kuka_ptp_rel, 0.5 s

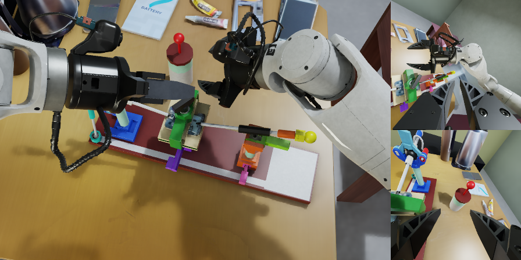R joints -44 -65 36 -83 8 34 41, 528 59 145, 37 65 -67, 93 -24 28, 61. L joints 0 -8 6 -121 -131 39 -8, 373 87 324, 25 -87 -43, -42 -50 76, 21. Camera 92 42 834, 40 4 -91, 11 -99 0

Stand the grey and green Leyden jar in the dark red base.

R: PTP_REL {A1 3.51, A2 -8.87, A3 0.05, A4 16.37, A5 2.33, A6 -1.52, A7 1.50}
R: GRIP(62.1)
L: GRIP(21.4)
